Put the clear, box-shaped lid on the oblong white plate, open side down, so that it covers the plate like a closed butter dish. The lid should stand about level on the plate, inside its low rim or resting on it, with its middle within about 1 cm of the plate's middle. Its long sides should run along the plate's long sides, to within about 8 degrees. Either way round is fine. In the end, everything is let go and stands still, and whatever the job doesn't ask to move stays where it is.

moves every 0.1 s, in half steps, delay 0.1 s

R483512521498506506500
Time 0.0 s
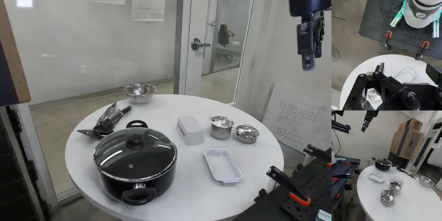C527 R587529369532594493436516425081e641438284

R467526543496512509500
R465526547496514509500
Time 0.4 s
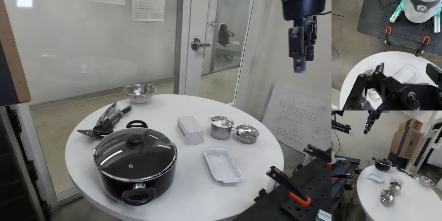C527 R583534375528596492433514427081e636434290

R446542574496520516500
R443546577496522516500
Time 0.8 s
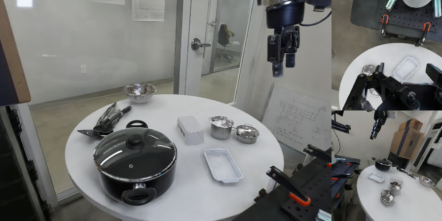C527 R577540384521597491427509432081e629429300

R443548583497522514500
R443550583497522514500
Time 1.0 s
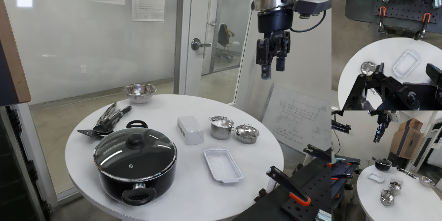C527 R574543389517598490424507435081e625428306

R443550583499520515500
R443550583498520516500
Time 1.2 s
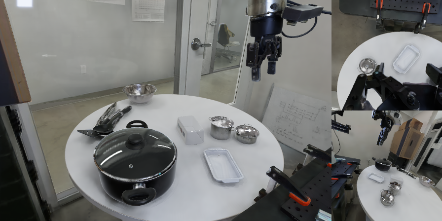C527 R570547394514598489422504438081e621426313

R443550583498520516500
R445550584498522516500
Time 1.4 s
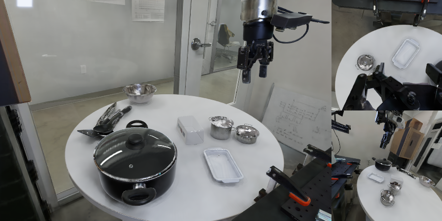C527 R566551400509599489419501441081e617426319

R444550586499520515500
R444550586496518516500
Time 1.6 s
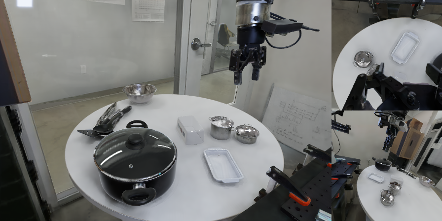C527 R563554405505599488417498444081e613426326

R444550586496516516500
R445552588498516516500
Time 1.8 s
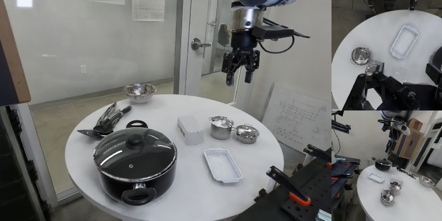C527 R559558410501599488414495448081e610427332

R446554591498514516500
R447554589500514517500
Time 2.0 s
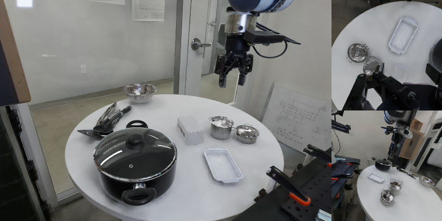C527 R555561415497599488413492452081e606429338

R444554586500514517500
R441554582500514517500
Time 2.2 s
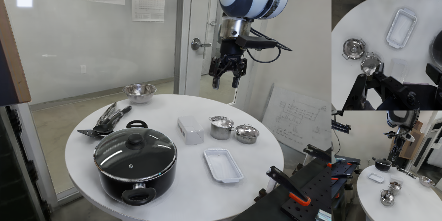C527 R552565421493599488411489456081e603431344

R439554582500514517500
R455540562499508513500
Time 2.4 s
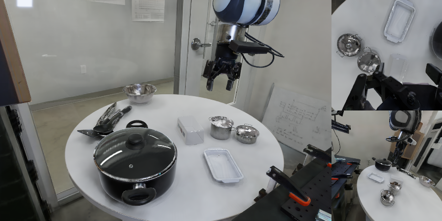C527 R548569425489599488410485459081e600434349

R455542562499508515500
R452546565501510515500
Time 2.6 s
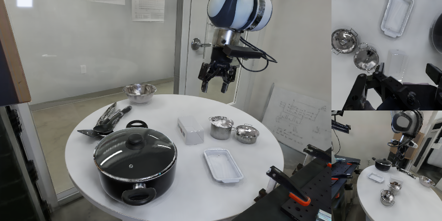C527 R545572429487598488409483461081e597436353

R446550574500512517500
R444560575502514518500
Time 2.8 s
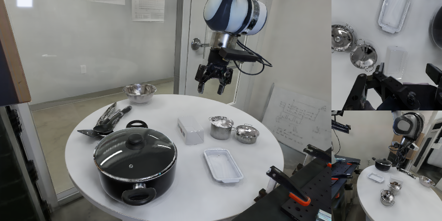C527 R542575433483598489409480464081e595439358

R444568575501514520500
R443572572501514520500
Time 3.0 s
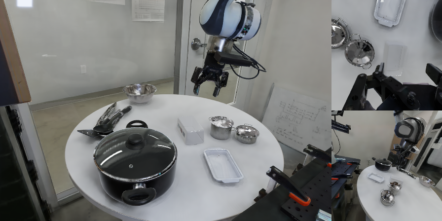C527 R538580437479597490408477468081e593442362

R440574567501514520500
R437576564501512520500
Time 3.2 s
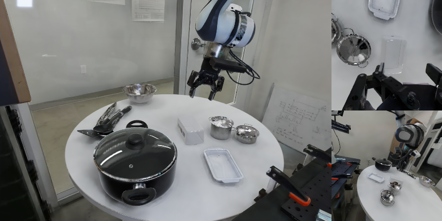C527 R535585441475596491408474471081e591447367

R441568555502510518500
R443562543501506513500
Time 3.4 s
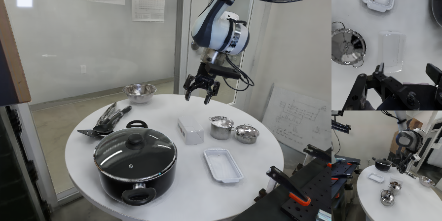C527 R531591444472595491408470474081e590451372

R447556531503502510500
R458538525503500508500
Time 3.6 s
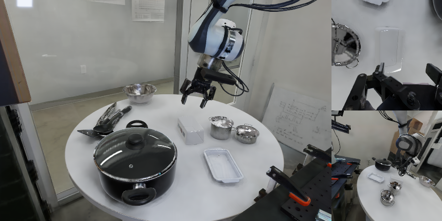C527 R528595446470595492408469475081e588455375

R463526518503498508500
R468518516503498508500
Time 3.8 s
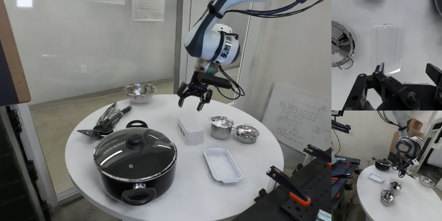C527 R525598446469595492409468475081e587458377

R474514513503498508500
R481512512502500507500
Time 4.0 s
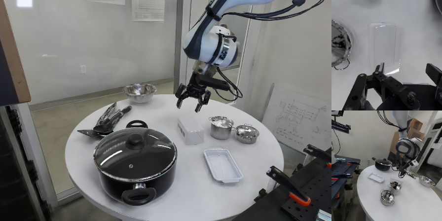C527 R524599446469595492409468474081e586459378

R496512511501500503500
R507510511
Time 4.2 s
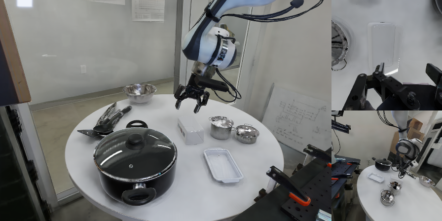C527 R524600446469595491409468474081e586460378

R514508509502502501500
R517508511
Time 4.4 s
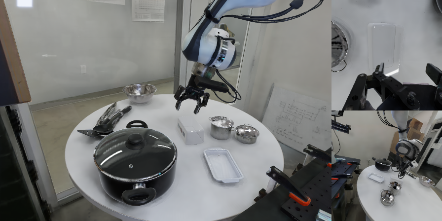C527 R524601446469595491409468475081e586460378

R521508508501502498500
R521508506
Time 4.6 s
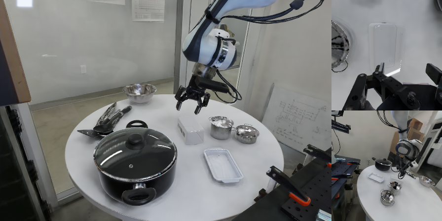C527 R525601447469595491409468475081e586460378

R523508502501502498500
R518504503
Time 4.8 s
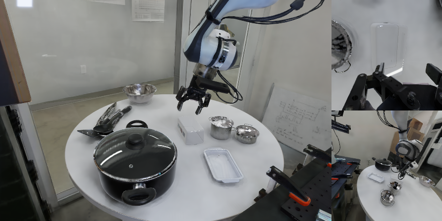C527 R526602447470595491408468476081e586460379

R515502501
R510500502
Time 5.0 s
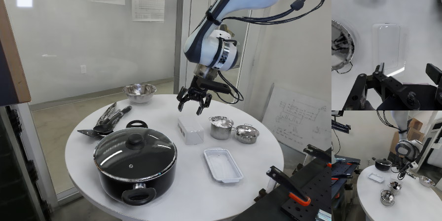C527 R527602447470595491408469476081e586460379

R508500501
R507498503
R507498503
R507498503
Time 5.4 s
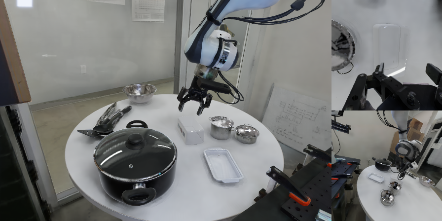C527 R528602447470595491408469476081e586460379

R506498502
hold
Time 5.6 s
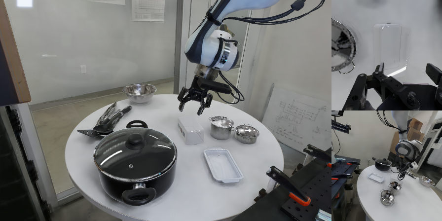C527 R528603447470595491408469476081e586460379

hold
R499496497
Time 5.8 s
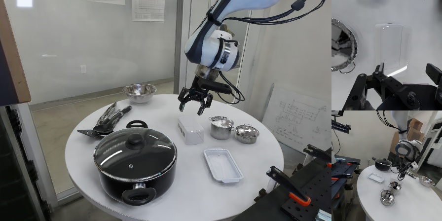C527 R528603447470595492408469476081e586460379

R499496497
R499496497
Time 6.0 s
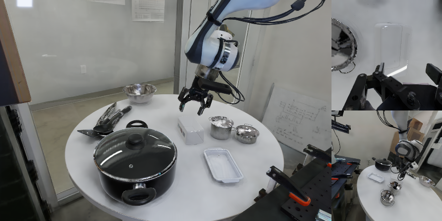C527 R528603447470595492408469476081e586460379

R499496497
R499496497
R499496497
hold
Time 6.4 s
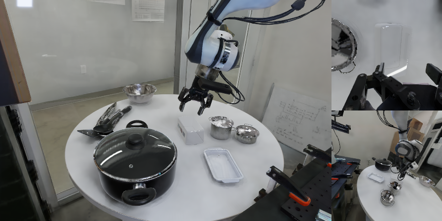C527 R528602447470595492408469476081e587460379

hold
hold
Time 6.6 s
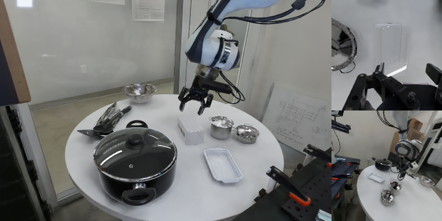C527 R528602447470595492408469476081e587460378

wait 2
R510494491
R523486483501502503500
R528508483501504503500
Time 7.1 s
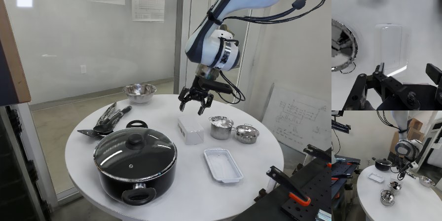C527 R529602446470595492408469476081e587459378

R531530486501506503500
R513544501
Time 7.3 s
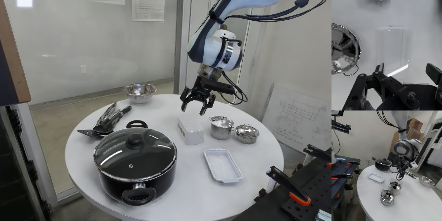C527 R532603445469595493408468478081e588458378

R492552516
R481552521
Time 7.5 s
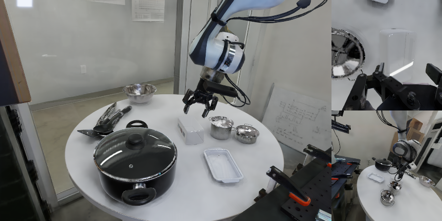C527 R533605444469595493408469478081e588459379

R479552522
R474548518
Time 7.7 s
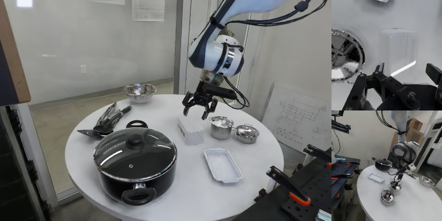C527 R532608444469595493408469478081e587461380

R467544513501504503500
R471536515503502499500
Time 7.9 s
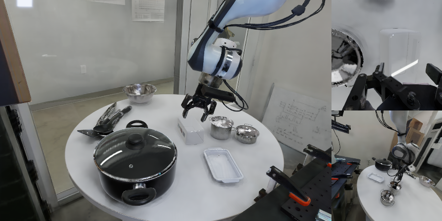C527 R531610444469595493408468478081e587463381

R477530515502500494500
R480526514501500492500
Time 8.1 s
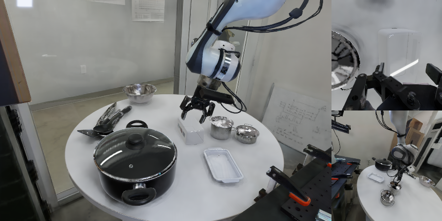C527 R530611444469595493408469478081e586464381

R483522511500502489500
R487526512501502481500
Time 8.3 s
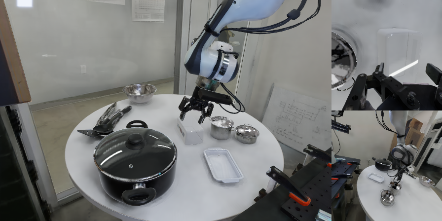C527 R529612444470595494407470477081e584465381

R489528511503502475500
R491532512502502471500
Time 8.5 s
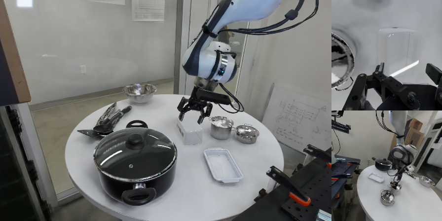C527 R528613444476597495406475477081e580465379

R493534512503502469500
R498534512504502467500
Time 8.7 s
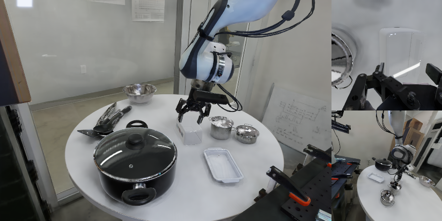C527 R527613444480598496405480477081e577466377

R501534513505502464500
R507532515503502463500
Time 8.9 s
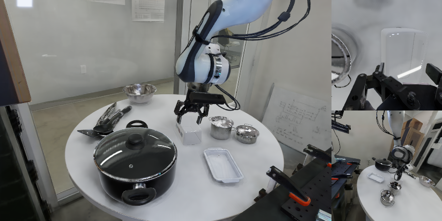C527 R527615444487599498404487477081e572467374

R510530519503502463500
R507518511503500475500
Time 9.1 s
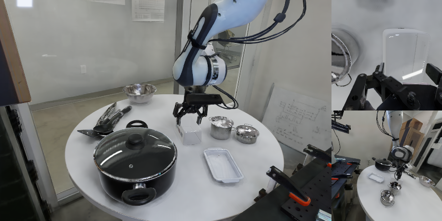C527 R528616444495600499403495477081e568469372

R501508503502500488500
R501506503500502494460
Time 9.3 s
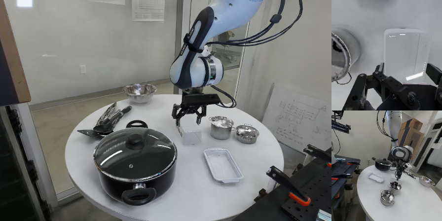C527 R527616443498600500403498476080e566469371

R507506505500502494460
R506506507500502494460
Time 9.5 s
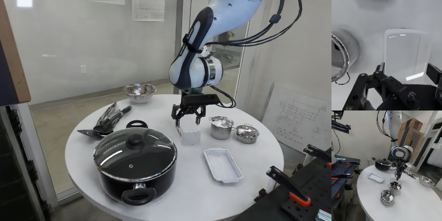C527 R527616443498600500403498476078e566469370

R507506505500502494460
R507506505500502494460
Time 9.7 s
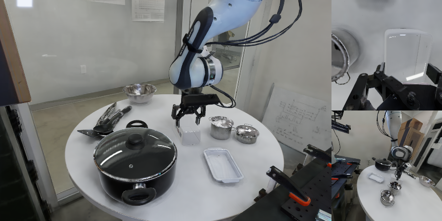C527 R527616443498600500403498476078e566469370

R507506505500502494460
R507506505
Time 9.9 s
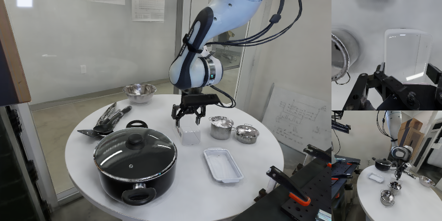C527 R527616443498600500403498477078e566469370

R505506504
R505506504
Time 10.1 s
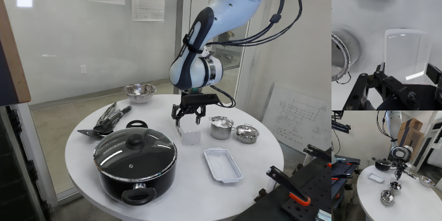C527 R527616444499600500403499477078e566469370

R503508503
R510482497498500495490
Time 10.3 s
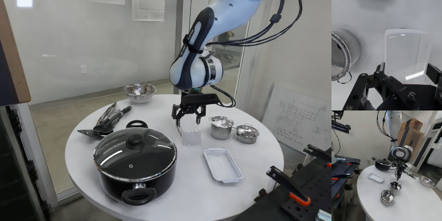C527 R528616444500600500403500477078e566469370

R514458490498500493490
R515426478500502496490
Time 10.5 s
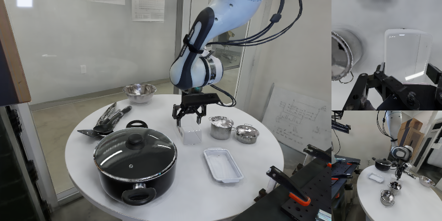C527 R529615444502600500403502477078e566469370

R513396464500506500490
R520400435499508504490
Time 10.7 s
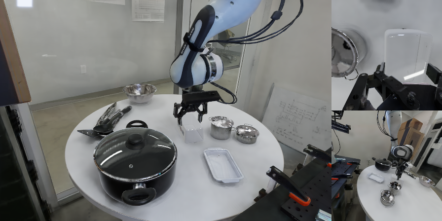C527 R530611444503600501402503478078e566466368

R530414411500508506490
R534438406500508506490
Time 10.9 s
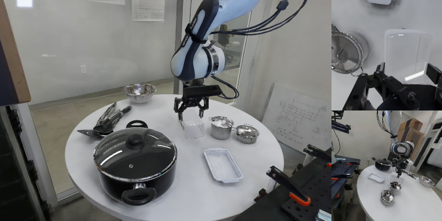C527 R531605440503600500402503481078e568460365

R540458400502506507490
R542470400504506506490
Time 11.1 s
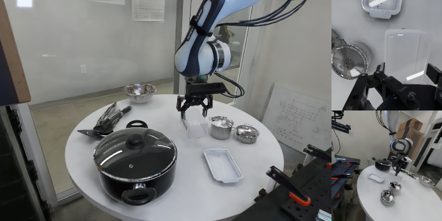C527 R533602434502600499402502482078e570456361

R542476405504506506490
R539478402504506506490
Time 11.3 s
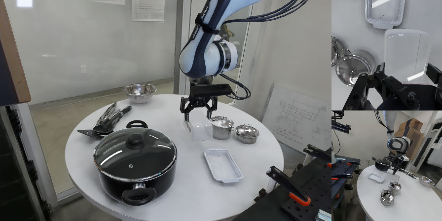C527 R538602426503600499401503484078e572452358

R538478401503506508490
R534476404503506508490
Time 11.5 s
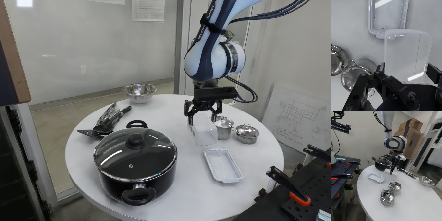C527 R541603420503600499401503485078e573449356

R533478401503506510490
R531478401503508510490
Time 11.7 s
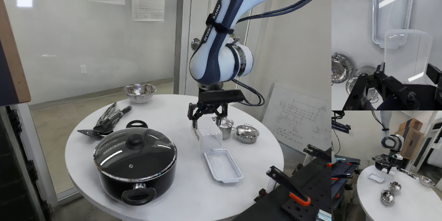C527 R543603415503600499401503486078e575447354

R529478402503508510490
R529482402503508510490
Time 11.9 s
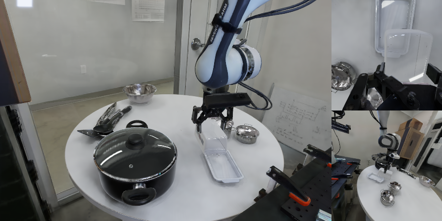C527 R546603407503600499401503488078e576444352

R527484406503508510490
R522484425505506508490
